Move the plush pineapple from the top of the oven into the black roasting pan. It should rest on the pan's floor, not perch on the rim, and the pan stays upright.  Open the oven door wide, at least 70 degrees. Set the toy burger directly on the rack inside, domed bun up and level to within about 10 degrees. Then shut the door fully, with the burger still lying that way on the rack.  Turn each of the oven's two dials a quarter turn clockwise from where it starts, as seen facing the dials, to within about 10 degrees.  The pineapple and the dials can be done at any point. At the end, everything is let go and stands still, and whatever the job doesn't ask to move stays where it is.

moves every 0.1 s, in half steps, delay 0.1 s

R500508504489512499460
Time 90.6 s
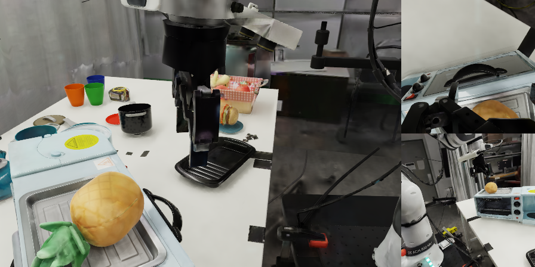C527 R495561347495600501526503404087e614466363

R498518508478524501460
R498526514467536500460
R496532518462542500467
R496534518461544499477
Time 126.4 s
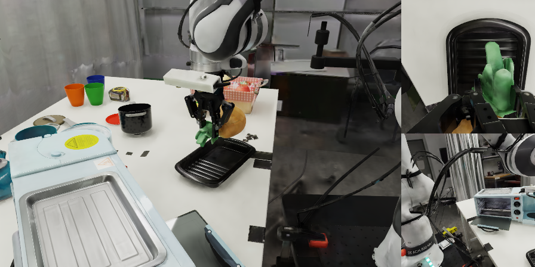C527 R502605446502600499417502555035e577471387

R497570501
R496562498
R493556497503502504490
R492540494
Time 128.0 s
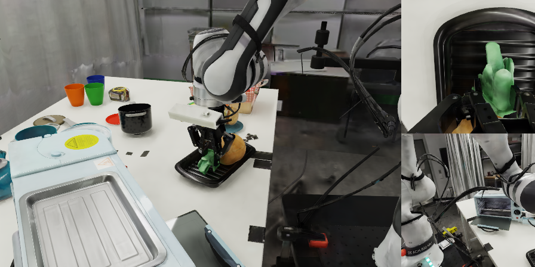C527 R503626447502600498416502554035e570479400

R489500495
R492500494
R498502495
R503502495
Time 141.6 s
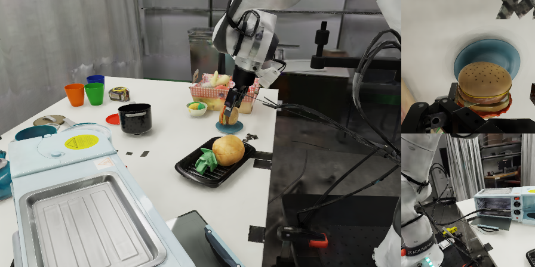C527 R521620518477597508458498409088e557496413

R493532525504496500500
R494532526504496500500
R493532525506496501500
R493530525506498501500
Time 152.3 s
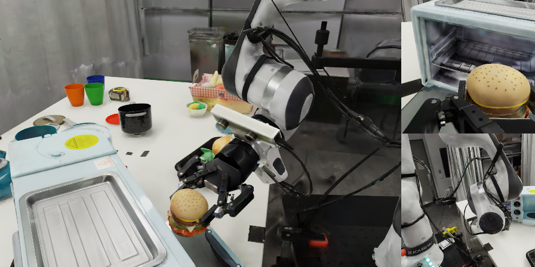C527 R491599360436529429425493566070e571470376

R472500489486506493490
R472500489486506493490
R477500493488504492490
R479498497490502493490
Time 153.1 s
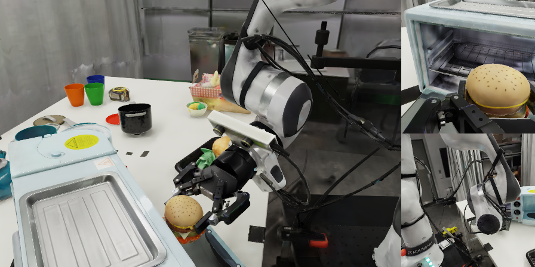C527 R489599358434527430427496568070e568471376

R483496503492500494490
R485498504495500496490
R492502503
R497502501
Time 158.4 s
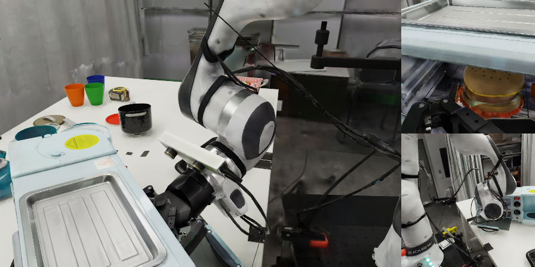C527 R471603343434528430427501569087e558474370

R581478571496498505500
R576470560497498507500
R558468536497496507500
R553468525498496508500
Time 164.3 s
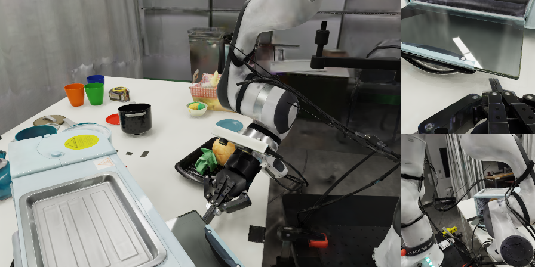C527 R501626387444552435424500565000e554481387

R487522500
R473518496
R460518490
R451518486
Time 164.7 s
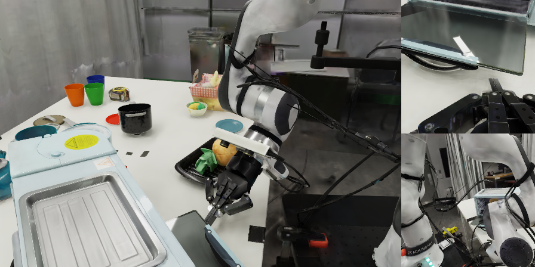C527 R500627387445552435424500565000e553481388

R459520489
R468522494
R478498501503502495500
R480472504503504495500
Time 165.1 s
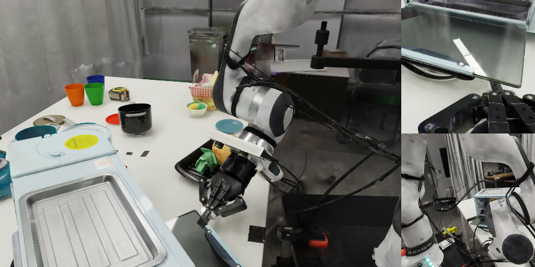C527 R497627385445551434423499564000e553481387

R478440501503504495500
R478410496
R470386484
R466374473
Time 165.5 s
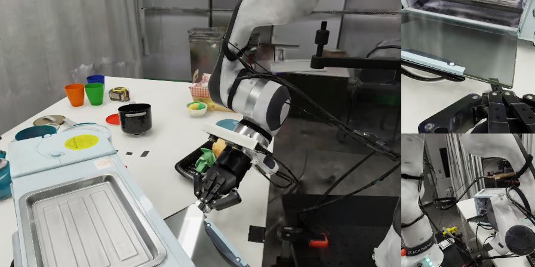C527 R493619386444552435424499565000e558477384

R455378459
R446386450
R442410444
R446434446
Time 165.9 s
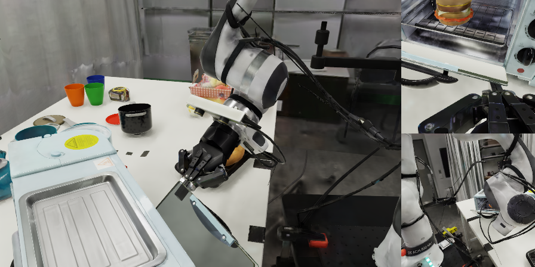C527 R484603381444552436424498565000e569470377

R453454454
R463472470
R464482479
R464488483499504497500
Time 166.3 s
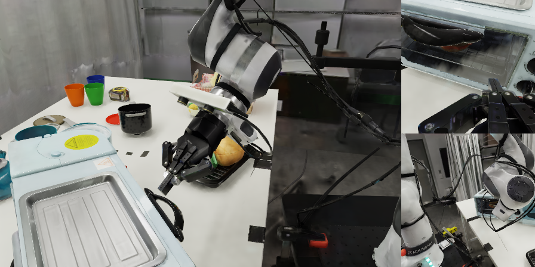C527 R479597375445553435423499564000e573468374

R463490485499504497500
R463492485499504497500
R465494486498506495500
R467496487498506495500
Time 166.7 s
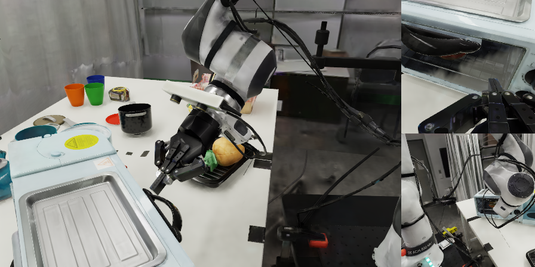C527 R476596373445552435423498564000e573468373

R468498487498506495500
R468498487500504496500
R471500491
R477502493499504497500
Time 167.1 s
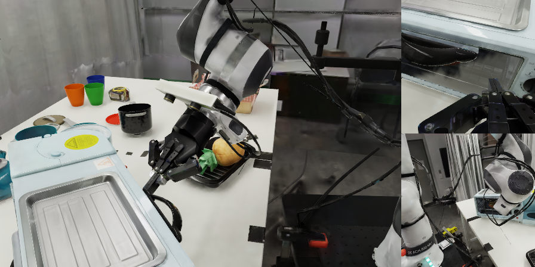C527 R473595371445553435423498564000e573468373

R480504495497504496500
R484506497497506496500
R486506498498504495500
R486506498498504495500
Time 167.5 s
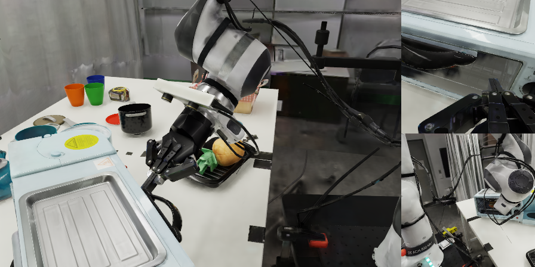C527 R472595371445552435423499564000e573468373

R486506498
R490504498
R494504499
hold
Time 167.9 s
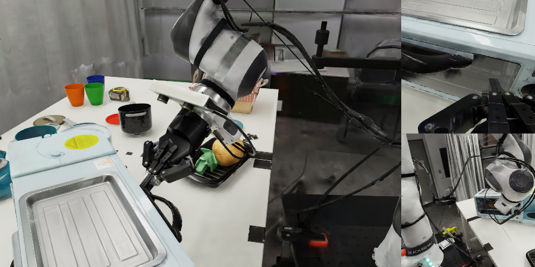C527 R471595371445553435424501565000e572469372

hold
hold
hold
hold
R510488522496506509540
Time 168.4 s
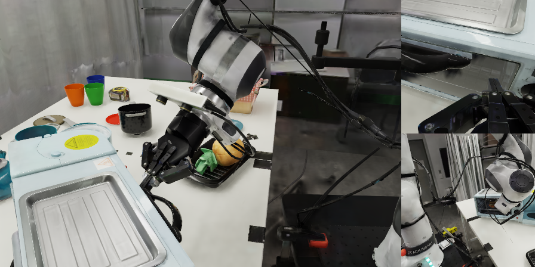C527 R471596371445553436424501565000e571469373

R519480544490512517540
R516486551483518527540
R514494551478522538534
R509504542476524542525
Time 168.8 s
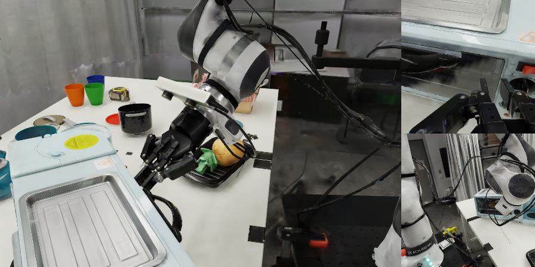C527 R470593377435544438430500572032e570470375

R505514537476524542515
R497518534478524543505
R493518534478524543500
R486516525483520536500
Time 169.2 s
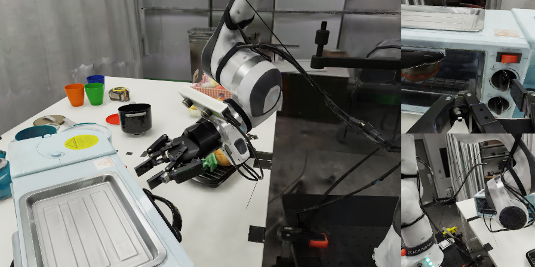C527 R469595382421522443441498581047e563474380

R482514516488516530500
R477508507493510523500
R479500503498506519500
R480496500500502513500
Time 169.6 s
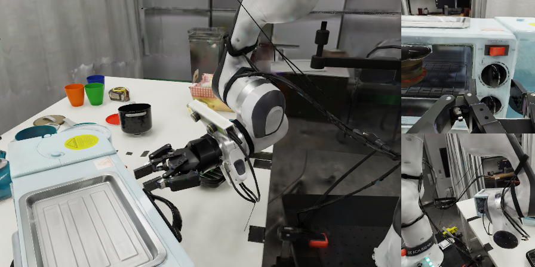C527 R466598383415510448447498585047e555479384

R483494499502502510500
R484492497503502508500
R486492493503500508500
R486494493504500506500
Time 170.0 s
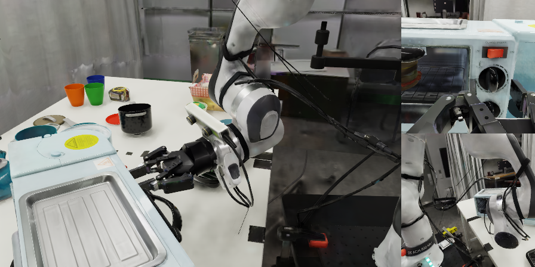C527 R464598382415509448448498585047e553480384

R491498496504500506500
R495500497504500506500
R498500499505500504500
R499500502505500504500
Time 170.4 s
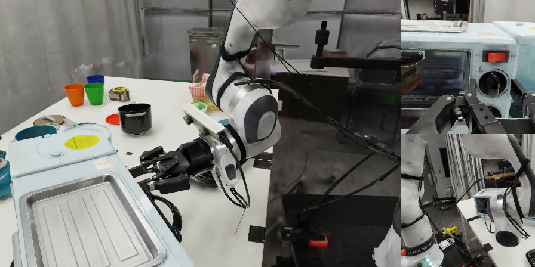C527 R463597381415508448448498585047e553481384

R499498502505500504500
R501498503505500504500
R502500501
hold
hold
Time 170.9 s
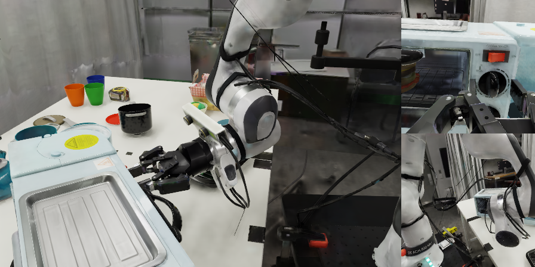C527 R462597381415508448448495585047e552481384

hold
hold
hold
hold
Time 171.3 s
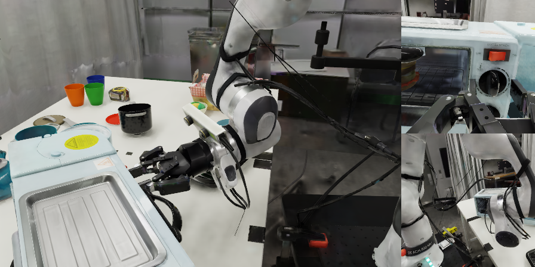C527 R462598381415508448448495585047e552481384

hold
hold
hold
hold
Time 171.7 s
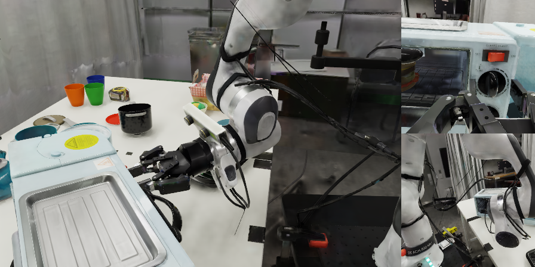C527 R462597382415507448448495585047e552481384

R501500498500500500460
R500500500500500500460
R500500500500500500460
R500500500500500500467
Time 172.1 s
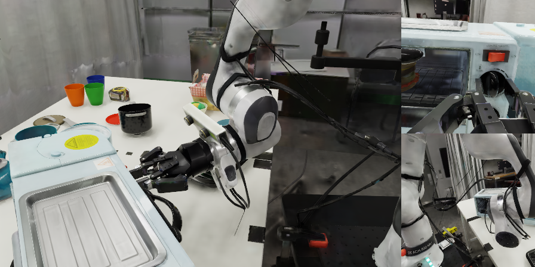C527 R462597382415507448448495585023e552481384

R500500500500500500477
R501500498500500500484
R501500498500500500484
R501500498500500500484
R501500498
R501500498
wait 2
R501500498475502486490
R501500498454504472490
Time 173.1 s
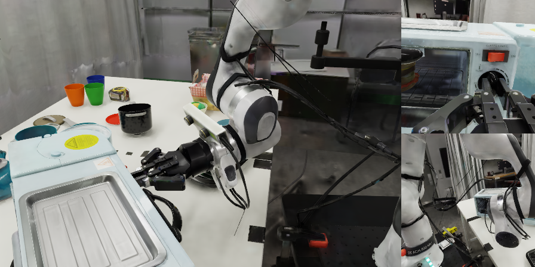C527 R462597382415507448448496585015e552481384

R501500498419508451490
R501500498395508436490
R503500499382508427490
R504500497375508424490
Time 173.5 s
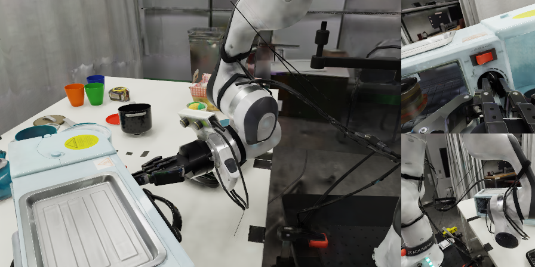C527 R462597382414506449455538581015e552481385

R504498497374508421490
R504498497374508421490
R504498495385506429490
R504498495399504437490
